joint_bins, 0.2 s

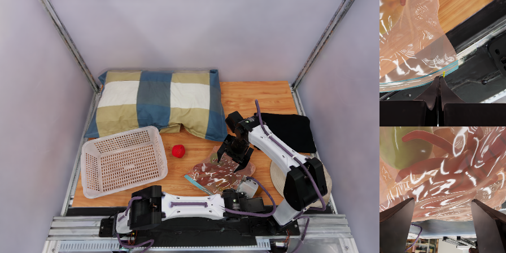R joints 27 98 78 -70 -10 59, 232 -124 115, -8 15 -99, -54 -84 -8, 73. L joints -86 117 95 -50 -19 -49, 59 -132 81, 33 -27 -90, -56 -83 4, 0. Camera -87 32 985, 50 0 -87, -1 -100 -1

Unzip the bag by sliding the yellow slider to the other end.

128 128 128 128 128 128 203 126 133 135 126 128 126 0
